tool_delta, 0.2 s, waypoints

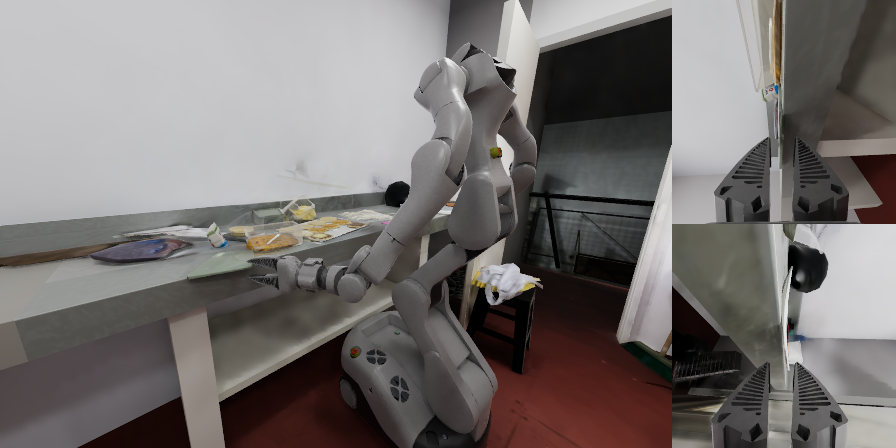R 829 298 1585, 18 6 98, 0 -100 6, 43. L -256 297 688, -91 6 40, 5 100 -3, 42. Camera 300, 0 22 98, 100 0 0

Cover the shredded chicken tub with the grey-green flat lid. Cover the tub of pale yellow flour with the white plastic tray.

R504504529499499501501 L502495521501500499458
